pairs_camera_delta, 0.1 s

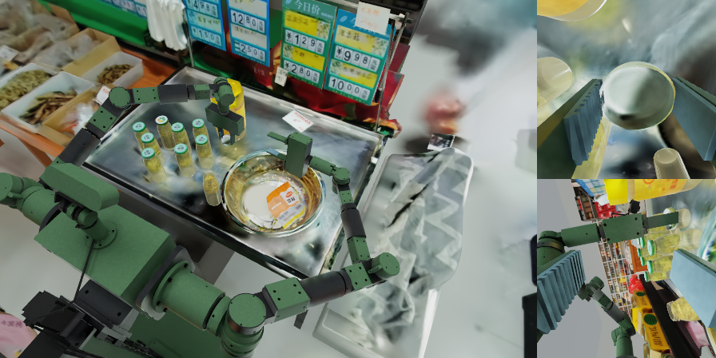R 11 -131 1157, -83 -42 38, -5 72 69, 68. L -175 -170 1335, -3 57 82, 85 44 -27, 50. Camera 1109, 0 -59 -81

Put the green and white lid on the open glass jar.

R: position x=+2 y=-4 z=-3 rotation rx=+0.0 ry=+0.3 rz=+0.2 grip=+1 | L: position x=+3 y=-9 z=-27 rotation rx=+8.0 ry=+7.0 rz=+9.1 grip=-12
